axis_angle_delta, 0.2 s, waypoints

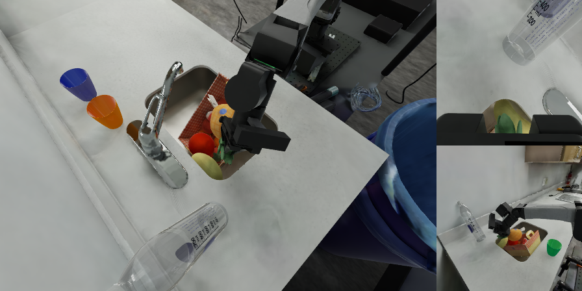R 597 148 64, 56 24 -79, 71 -64 31, 13. Camera 757 289 515, -30 -33 -89, -74 67 0

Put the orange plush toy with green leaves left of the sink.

position: 0.4 1.2 4.5; rotation: 0.27 -0.96 0.02 5.0; gripper: 0.0
